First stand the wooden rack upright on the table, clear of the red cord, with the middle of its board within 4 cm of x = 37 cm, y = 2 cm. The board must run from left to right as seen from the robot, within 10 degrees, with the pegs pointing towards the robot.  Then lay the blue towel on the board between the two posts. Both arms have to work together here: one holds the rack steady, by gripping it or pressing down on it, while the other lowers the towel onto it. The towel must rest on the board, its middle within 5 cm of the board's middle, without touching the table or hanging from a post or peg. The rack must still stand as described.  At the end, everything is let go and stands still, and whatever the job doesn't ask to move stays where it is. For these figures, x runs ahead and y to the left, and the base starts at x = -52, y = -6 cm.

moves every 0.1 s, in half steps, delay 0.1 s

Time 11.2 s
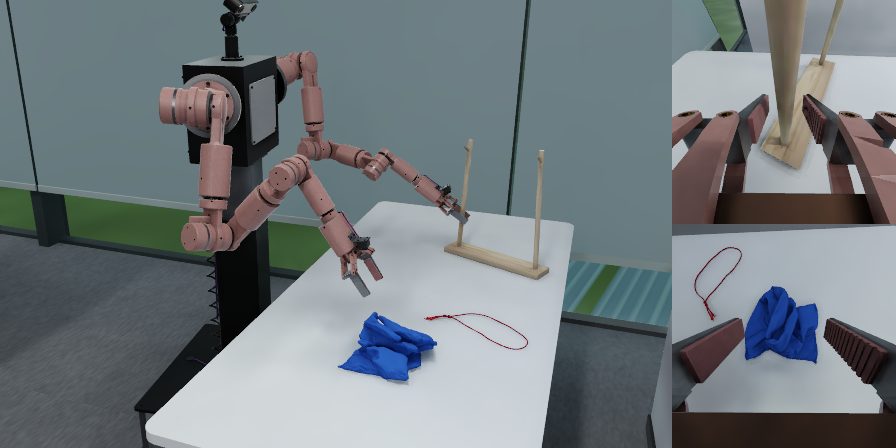C519 R523661599553583480462502408081e432635622 L607675764578558475470500405020e490631824 E500539

L500498500500500500480
L500502500500500500487
L500500500500500500487
L500500500500500500487
L500492500
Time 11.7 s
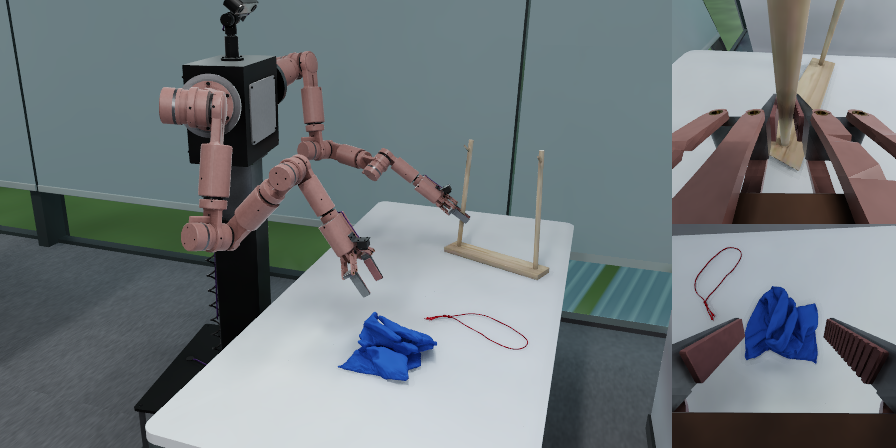C519 R523661599553583480462502408081e432635622 L607675764578558475470500405015e490631824 E500539

L500486500
L500474500
L500464500
L501470498
L501480498
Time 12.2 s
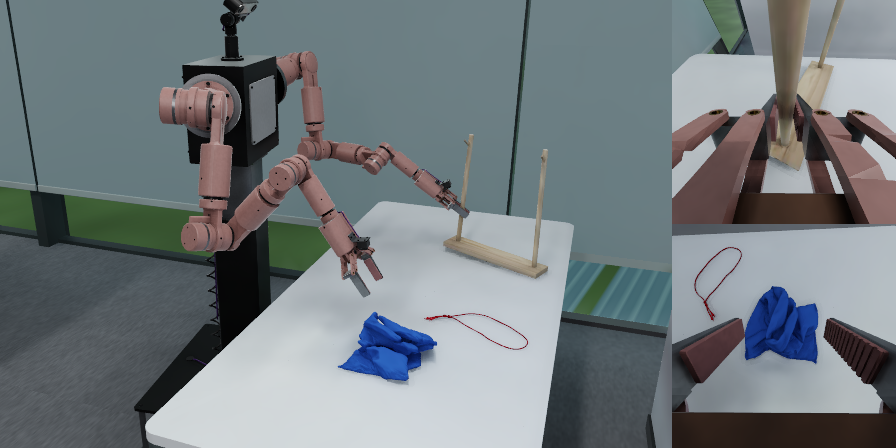C519 R523661599553583480462502408081e432635622 L607669764578558476470500405015e490631824 E500539

L500490500
hold
hold
hold
L497500495500504500490
L493500489500508500490
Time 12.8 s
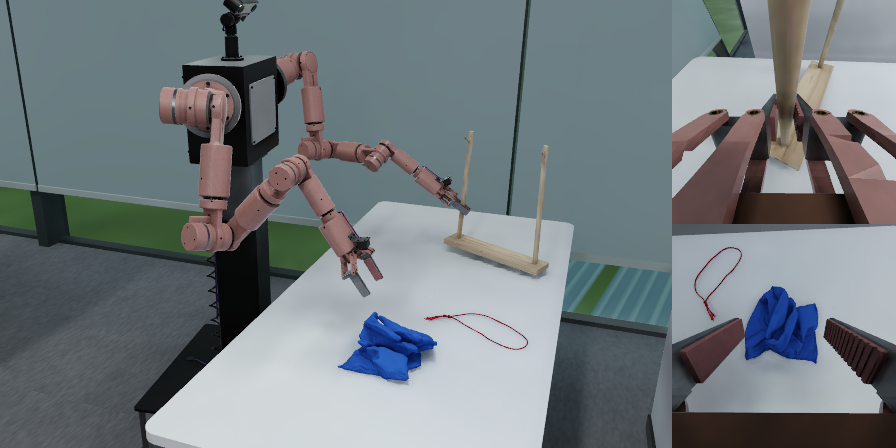C519 R523661599553583480462502408081e432635622 L607668764577558475469500405015e491631825 E500539

L483500479500518500490
L475498471500528500490
L467500464500536500490
L461500458500542500490
L459500456500542500490
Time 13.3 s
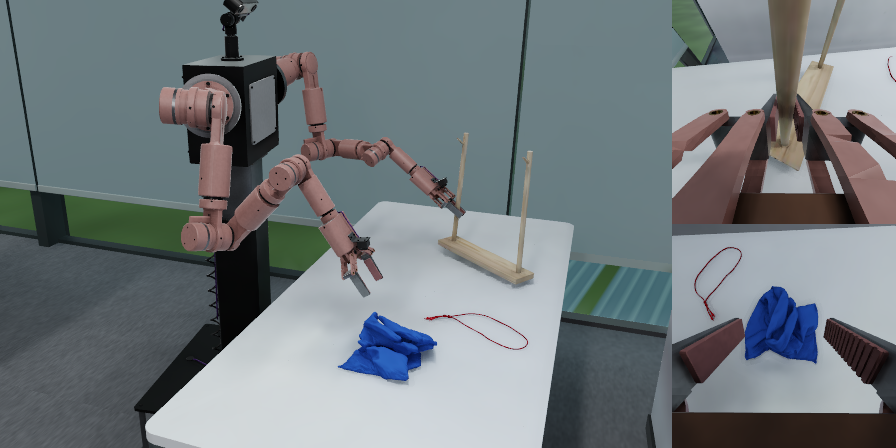C519 R523661599553583480462502408081e432635622 L599668754566558453442500418015e496630836 E500539

L459498456500544500490
L459498456500544500490
L461498458500544500490
L461498456500544500490
L461498458502542500490
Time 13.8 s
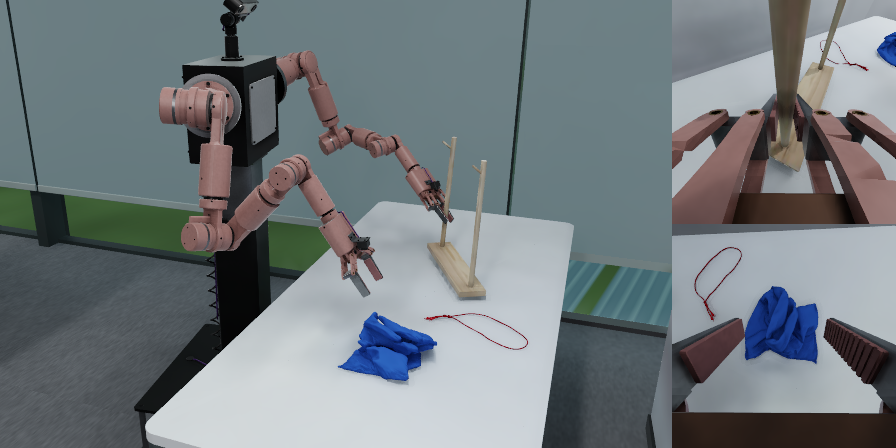C519 R523661599553583480462502408081e432635622 L586668740540558429413499451015e513619851 E500539

L461498458502542500490
L464496459500544498490
L473492463500536500490
L478492466500530500490
L484488473496518501490e499504461
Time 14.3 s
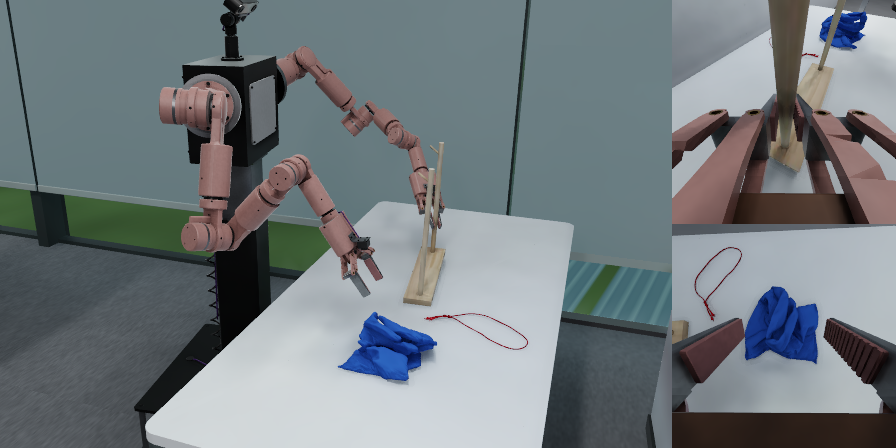C519 R523661599553583480462502408081e432635622 L576669730511559420401501487015e530602850 E500539

L490492482497510503490
L496498493
L501498498
hold
hold
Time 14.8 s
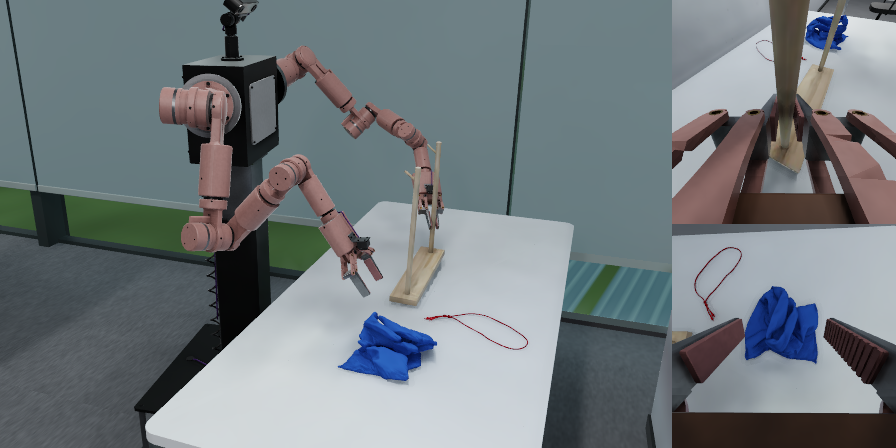C519 R523661599553583480462502408081e433635623 L575668728506558419400499492015e530602845 E500539

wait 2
R506508499500502502500 L500510500
R510514498503506503500 L500520498
R519526496508510508500 L500526498
R529540491513514511500 L498528499
R533540490513516511500 L498524500
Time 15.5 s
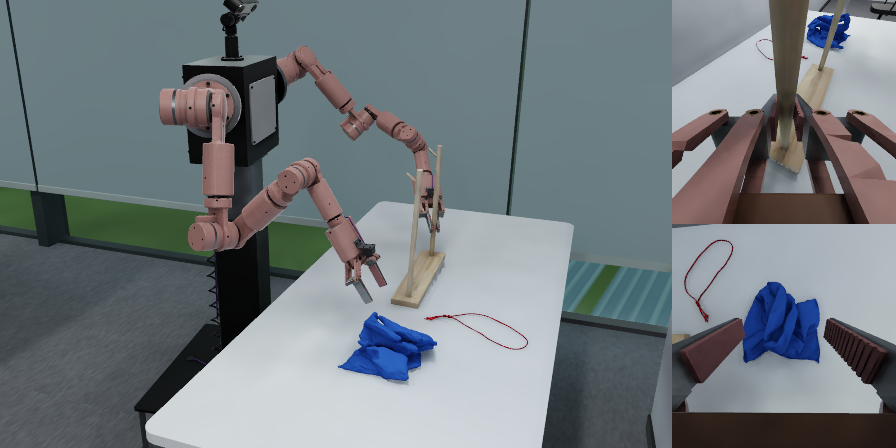C519 R526667597546587481455505411081e438634624 L575672727507557418400500492015e529604842 E500539

R533540492513516513500 L500518500
R524528497510512508500 L500510500
R514516499505506505500
R506508499
hold
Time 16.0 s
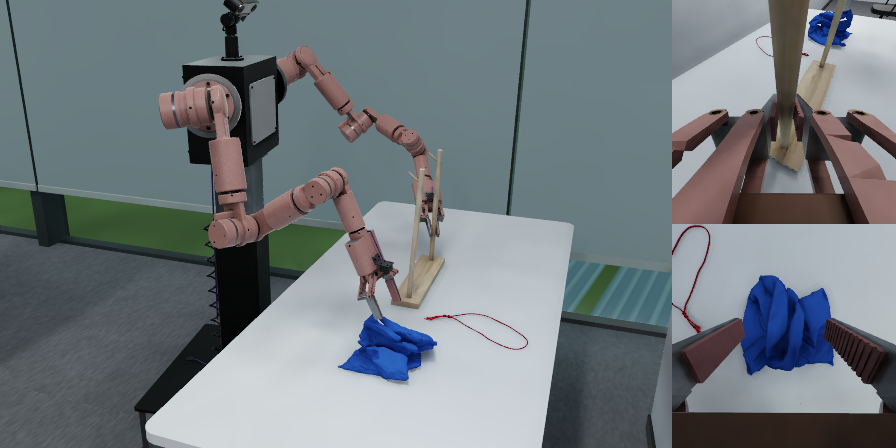C519 R531674597538591484446508416081e447631625 L575674727507557418400499491015e527605841 E500539

hold
hold
R502508500
R503516497
R502526498502502500500
R503536497
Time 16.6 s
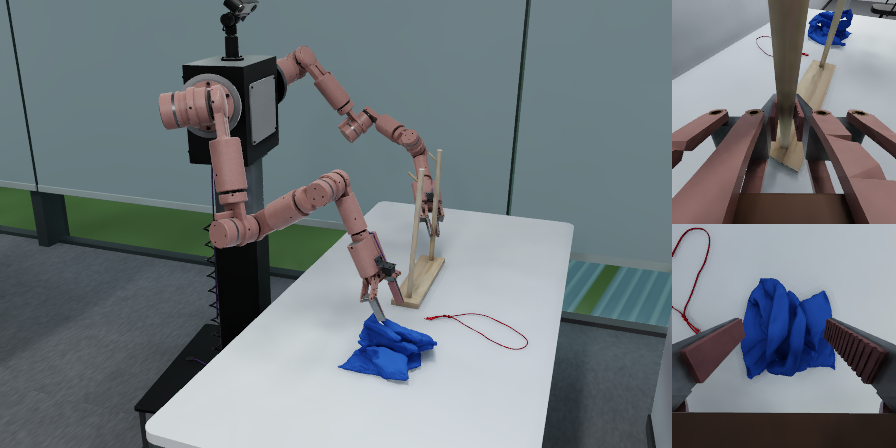C519 R533677596538591484446508416081e447631625 L575674727507557418400499491015e527605841 E500539

R502536498
R498534500
R498534500
R498532502
R498526502
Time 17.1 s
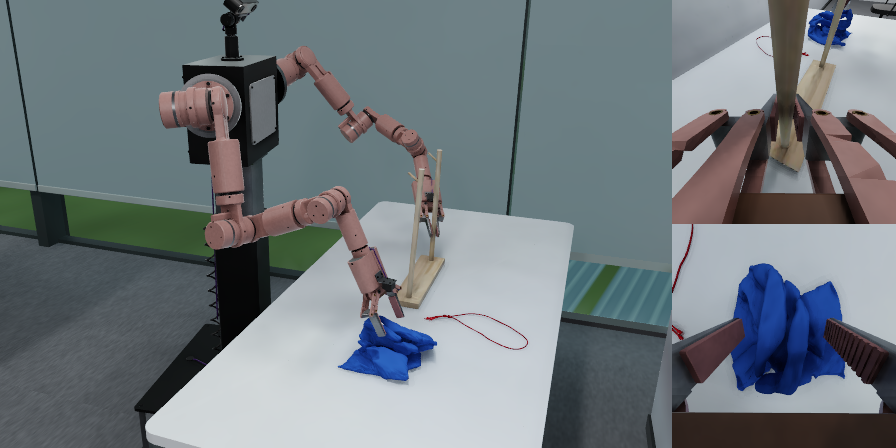C519 R533686595538591484445509417081e444633627 L575674727507557418400499491015e527605841 E500539

R500520500
R500506500500500500460
R498496500500500500460
R500492500500500500460
R500492500500500500460
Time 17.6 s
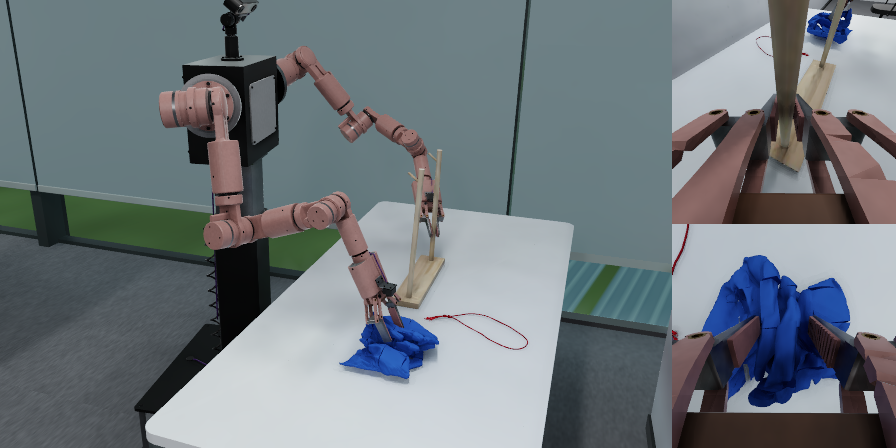C519 R533687595539591484446509416044e443633627 L575674727507557418400499491015e527605841 E500539

R498494500500500500460
R500496500500500500460
R500498500500500500460
hold
R500492500
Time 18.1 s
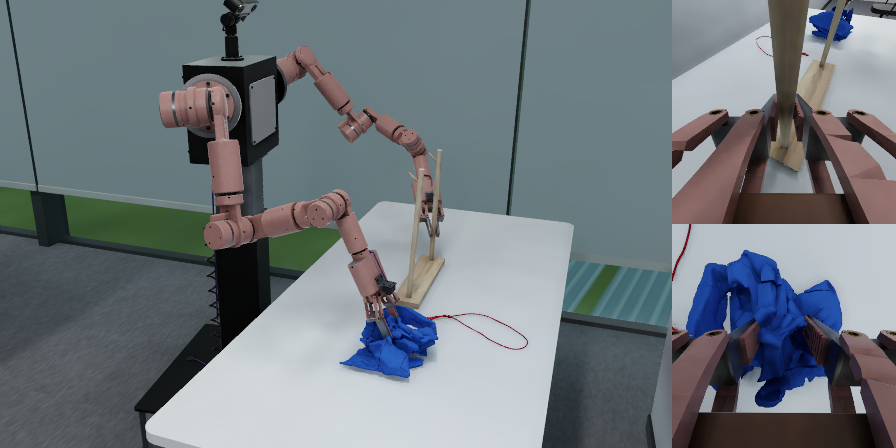C519 R533686595539591484446508416042e444633627 L575674727507557418400499491015e527605841 E500539

R500482500
R500462500
R500444500
R504438499
R504438499
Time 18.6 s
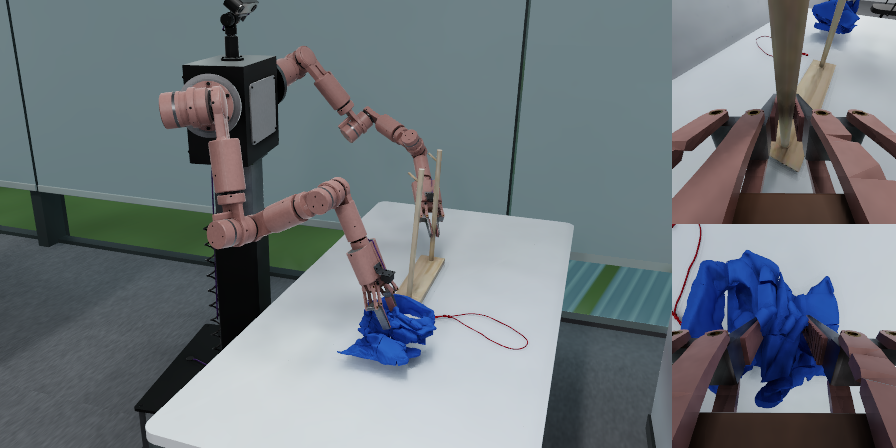C519 R532676596538591485446508416042e446631625 L575674727507557418400499491015e527605841 E500539

R502456498
R502474498
R502488500
hold
hold
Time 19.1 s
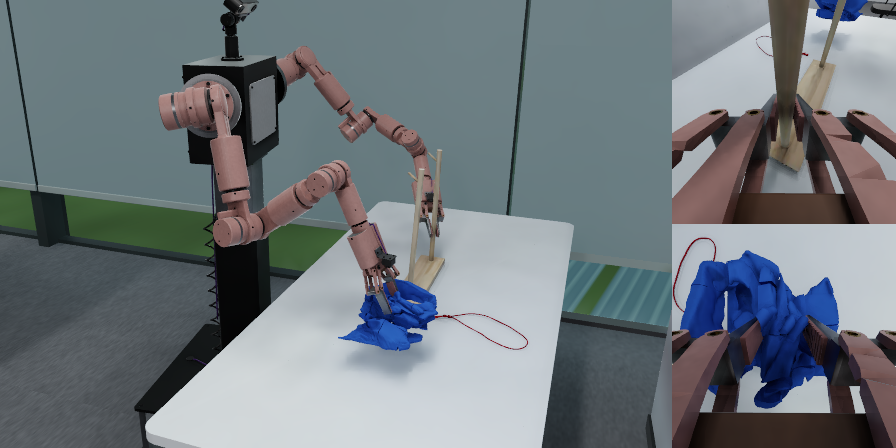C519 R532669595538591484446508416042e450629624 L575674727507557418400499491015e527605841 E500539

hold
R496500509
R492498520
R485496540
R477496559500496500490
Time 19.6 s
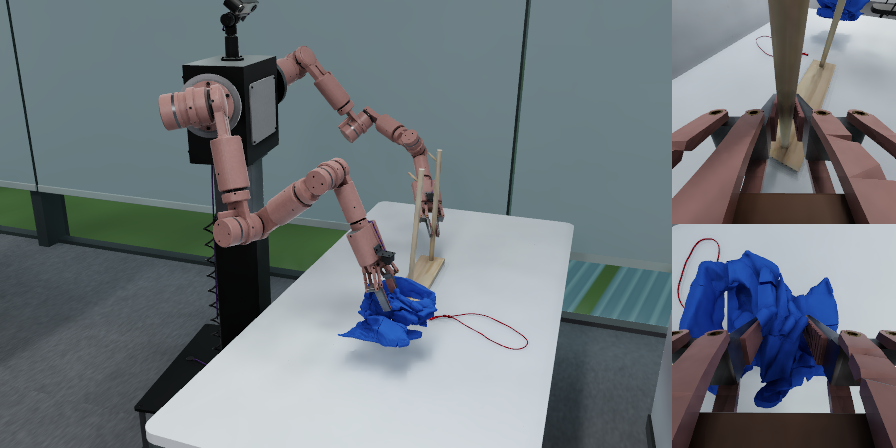C519 R531668600538591484445508417042e448630627 L575674727507557418400499491015e527605841 E500539

R469494581
R463492597500496500490
R463490605500494500490
R461490607500494500490
R462490609500494500490
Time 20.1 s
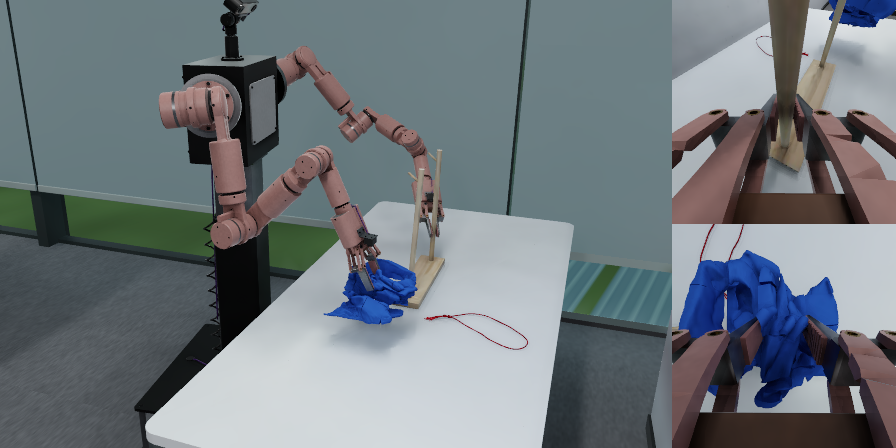C519 R521666626539591486449508414042e442633639 L575674727507557418400499491015e527605841 E500539

R461490607500494500490
R466492610502492500490
R472494611502492500490
R481496613500492500490
R488498618500492500490
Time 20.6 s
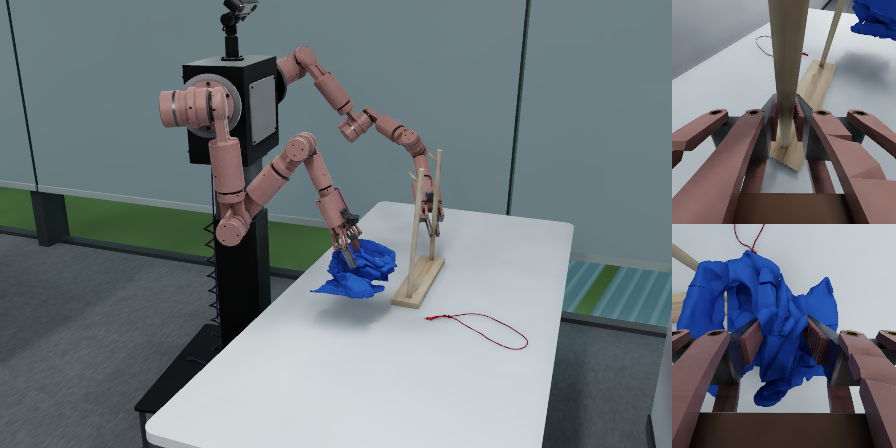C519 R512664656540591488454508411041e436633654 L575674727507557418400499491015e527605841 E500539

R500498615500492500490
R512498614500490500490e513478546
R527498611500492500490e527474545
R541498608500492500490
R557496598500494500490
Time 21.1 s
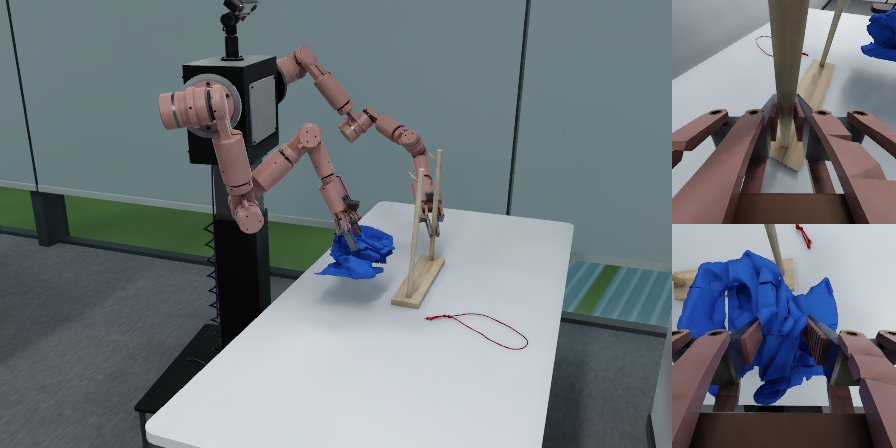C519 R517665686540591490460508409041e440626668 L575674727507557418400499491015e527605841 E500539

R567496587500496500490
R580498572e571450525
R590498561e583444514
R591494530
R584498509
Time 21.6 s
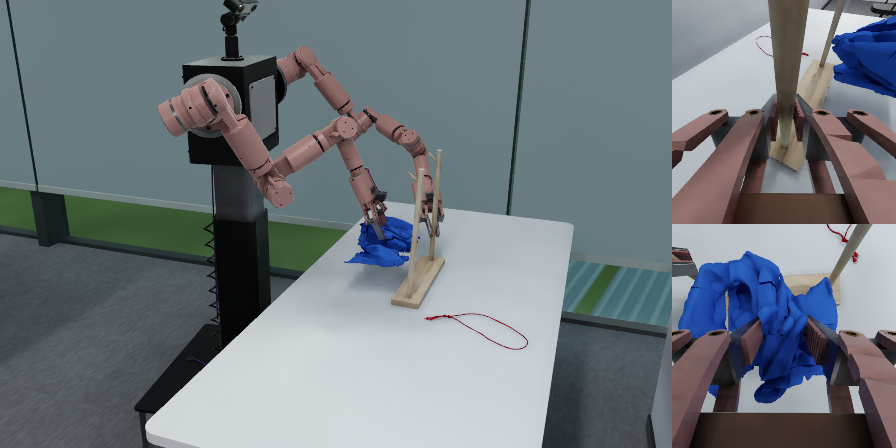C519 R540664703541591491462508408041e457613676 L575674727507557418400499491015e527605841 E500539

R585498493
R585496478e566450476
R573506477e557458472
R559514478
R536520488
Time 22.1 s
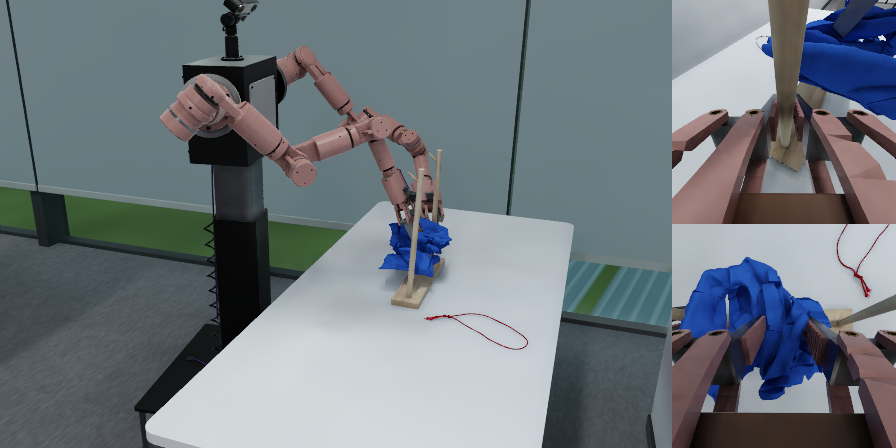C519 R560667699540591491462507408041e471601674 L575674727507557418400499491015e527605841 E500539

R522524491
R511532495
R505538497
R501536498
R500532498
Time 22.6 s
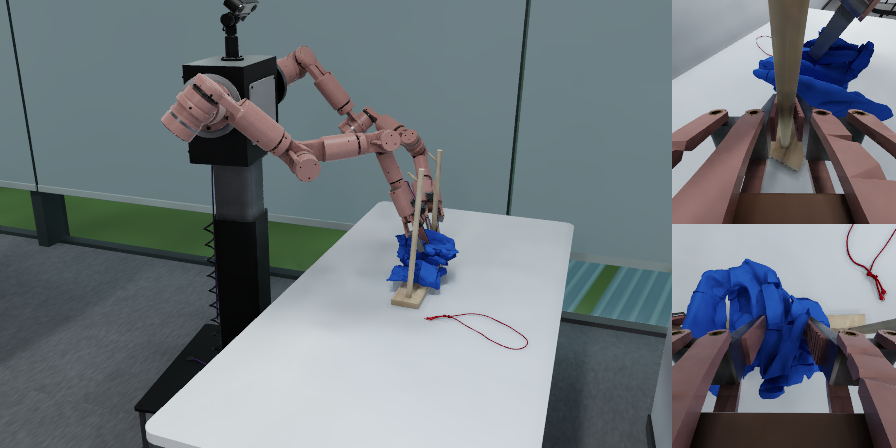C519 R564675699540591491462508408040e474598673 L575674727507557418400499491015e527605841 E500539

R498524500
R498518500
R500510500
R500502500500498500469
R500500500500498500469
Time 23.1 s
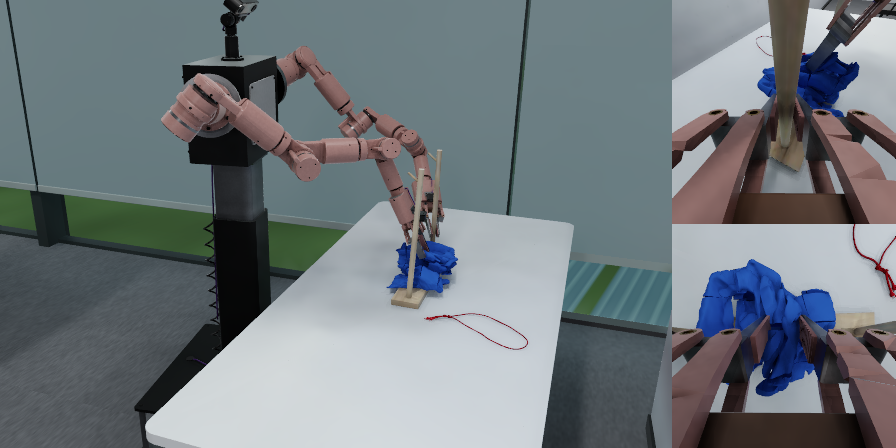C519 R564679699541591491463508408032e474598673 L575674727507557418400499491015e527605841 E500539

R500500498500500500469
R498500499500500502540
R498500500502500501540
R498492500502500500540
R496486499500500500525
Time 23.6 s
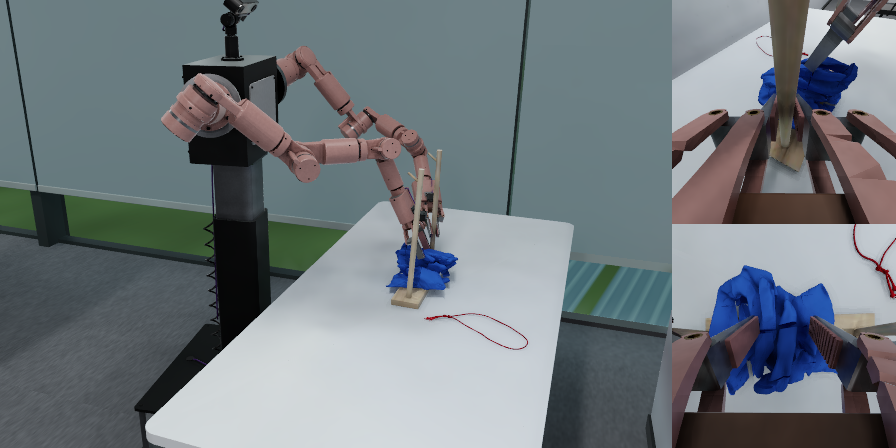C519 R564678698541591492463508408070e474599673 L575674727507557418400499491015e527605841 E500539

R494470499500500500511
R490458500
R490454502
R490454502
R492468502
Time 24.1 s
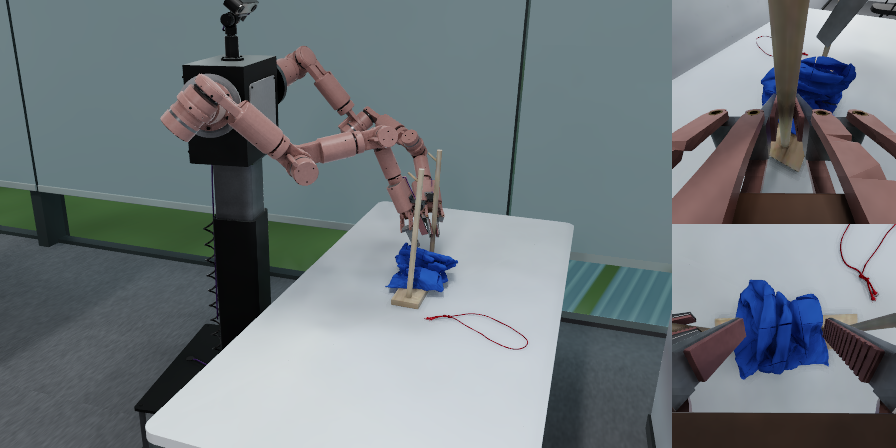C519 R562668698541591491462508408079e472601672 L575674727507557418400499491015e527605841 E500539

R494480501
R498490500e506498488
Re507498488
hold
hold
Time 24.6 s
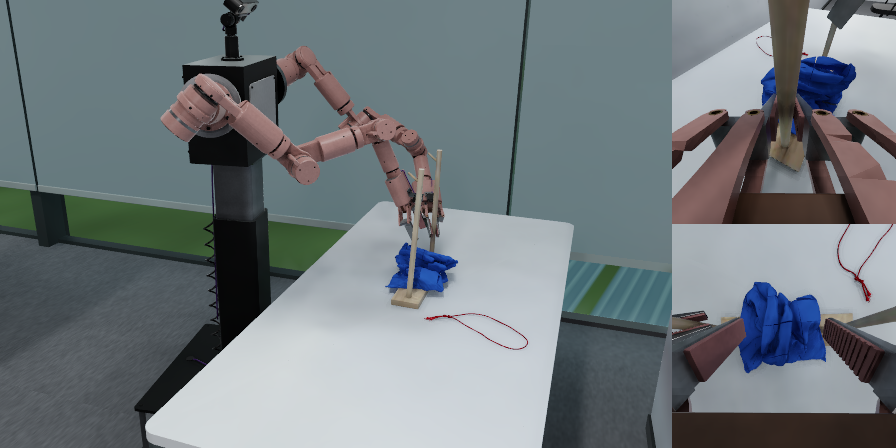C519 R561665698541591492463508408079e472602671 L575674727507557418400499491015e527605841 E500539

hold
R488500501500496498500 L500498500502500500531
R477500499497492495500 L500498500502500500531
R454500496495482489500 L500500500500500500525
R434496497494474483500 L500500500500498500508
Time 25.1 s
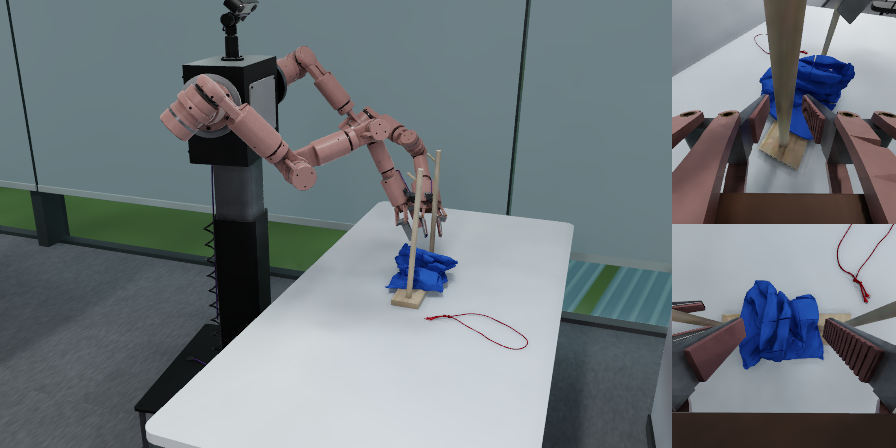C519 R556664698546588493470508405079e466609667 L575675728507558419400499491044e528605842 E500539

R412502493491468477500 L500498508
R400502494488462474500 L500494516
R408502494489466478500 L498490535
R421502494489472480500 L496486552
R447502492495482487500 L495482569500500500517
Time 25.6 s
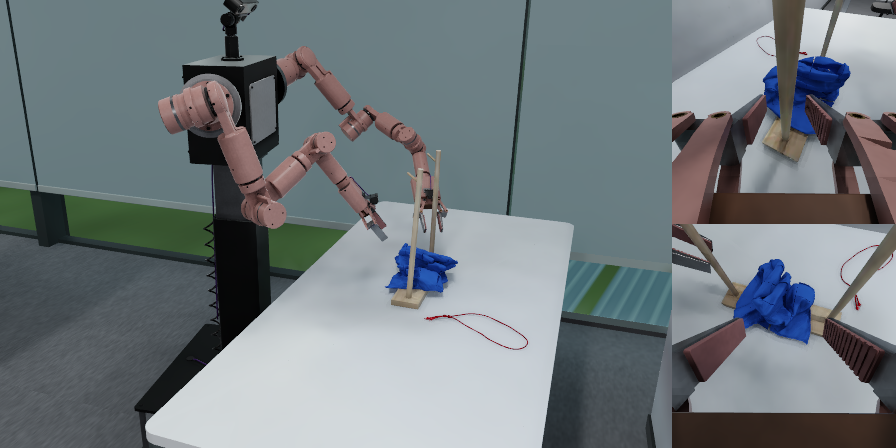C519 R532663698565576502502502400079e447629651 L575672734507557418400500491045e528604850 E500539

R468502495497488495500 L495478577500500500517
R487500497497494497500 L496484571502500500526
R496500501 L496486561502500500517
L495490540500498502515e486502536
L498494525500498502507e488506519
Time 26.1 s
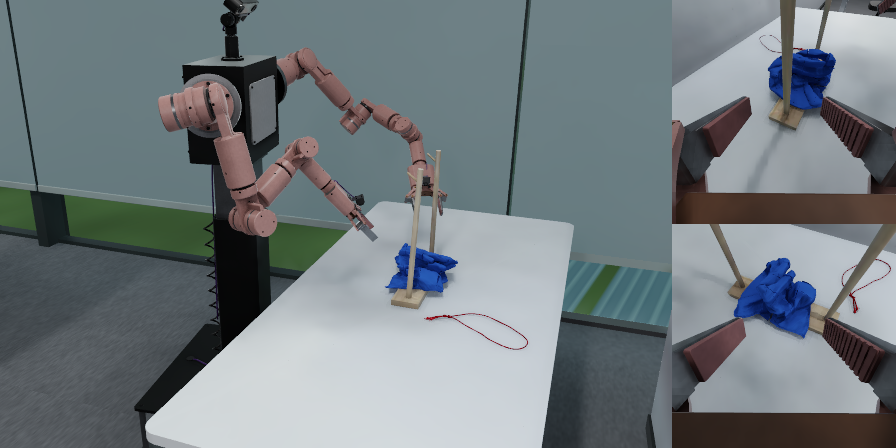C519 R528664697567574505507500400079e441632645 L574667751507558419400500491077e526602865 E500539

L498498511
hold
hold
hold
hold
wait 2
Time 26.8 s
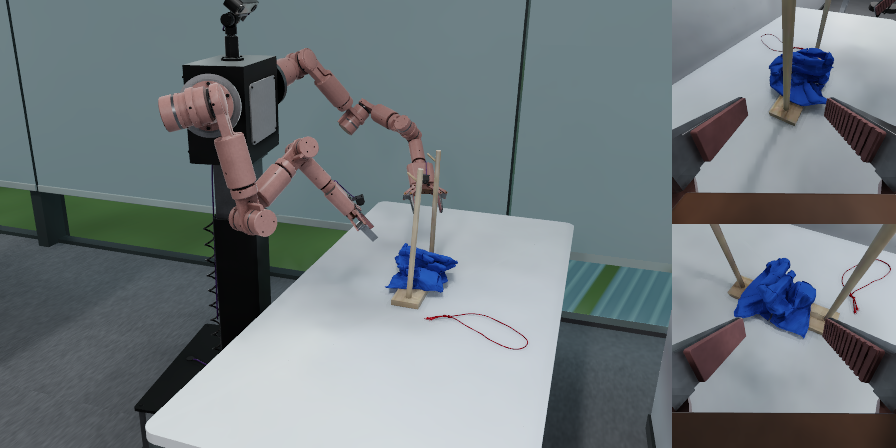C519 R528664697567574505507500400079e441632645 L573667752507558419400500491080e525603867 E500539

hold
hold
hold
hold
hold
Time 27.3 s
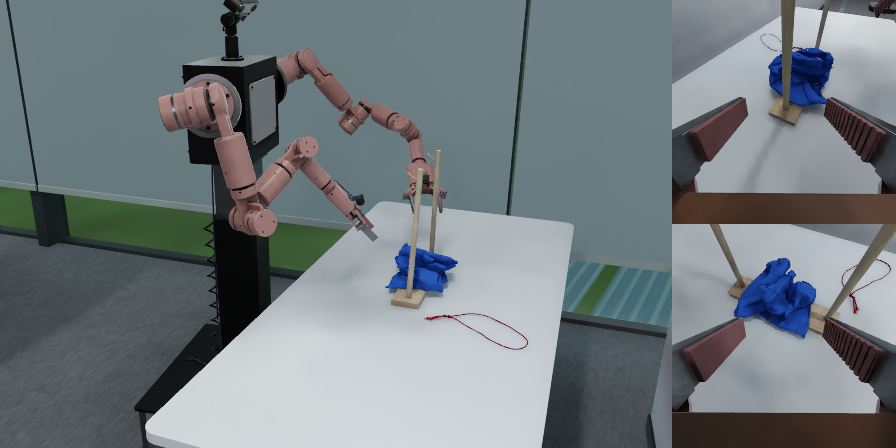C519 R528664697567574505507500400079e441632645 L573667752507558419400499491080e525603867 E500539

hold
hold
hold
hold
hold
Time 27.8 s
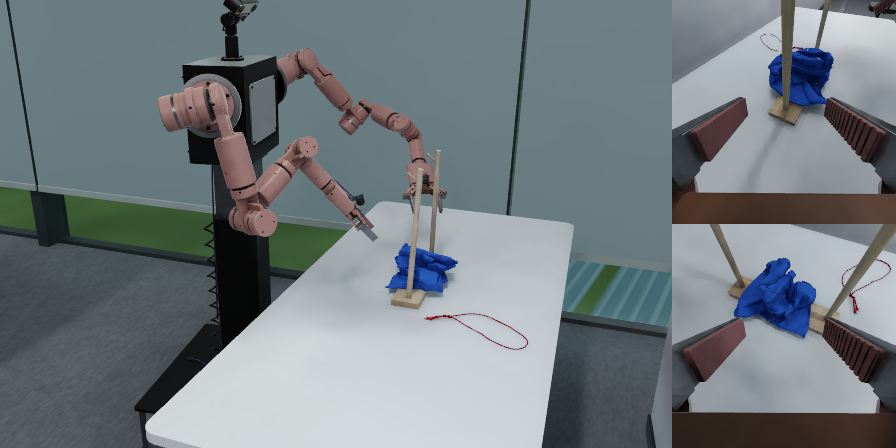C519 R528664697567574505507500400079e441632645 L573667752507558419400499491080e525603867 E500539

done
